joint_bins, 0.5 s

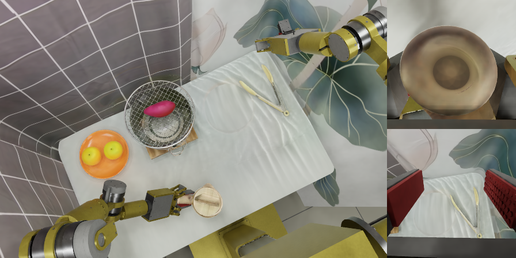R joints -104 -98 -88 90 0 43 13, 607 -263 424, 55 -6 -84, -12 -99 0, 62. L joints -37 92 -111 112 -62 29 1, 299 150 77, -13 -64 -76, 71 -59 38, 41. Camera 267 141 1246, 22 -10 -97, -42 -91 0

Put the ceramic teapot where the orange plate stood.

128 128 128 128 128 128 128 197 132 132 100 119 91 90 126 0
